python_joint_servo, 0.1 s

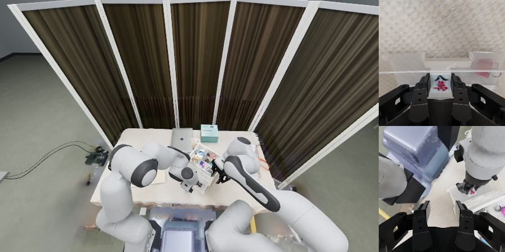R joints 41 -63 -45 -161 -18 100 -144, 248 -220 274, -19 32 -93, 86 52 0, 41. L joints -19 20 -19 -144 79 175 59, 315 -103 39, 22 -18 -96, 61 79 -1, 30. Camera -118 -63 1147, 68 1 -74, 1 -100 0
right.servo_j([0.708, -1.099, -0.786, -2.805, -0.320, 1.748, -2.510])
right.gripper.move(0.041)
left.servo_j([-0.325, 0.342, -0.329, -2.512, 1.382, 3.047, 1.025])
left.gripper.move(0.030)

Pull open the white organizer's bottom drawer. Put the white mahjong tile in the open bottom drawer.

right.servo_j([0.708, -1.100, -0.786, -2.805, -0.322, 1.748, -2.510])
left.servo_j([-0.336, 0.348, -0.316, -2.497, 1.408, 3.045, 0.993])
left.gripper.move(0.000)
